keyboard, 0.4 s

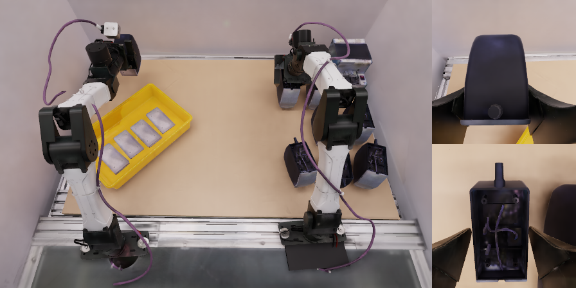R 270 753 670, 2 85 52, 100 0 -2, 84. L -339 659 731, 4 19 98, 100 0 -4, 62. Camera 842, -1 88 47, 100 1 0

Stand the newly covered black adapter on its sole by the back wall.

R> x1 L> a8 f42 w10 i3 q1 x22
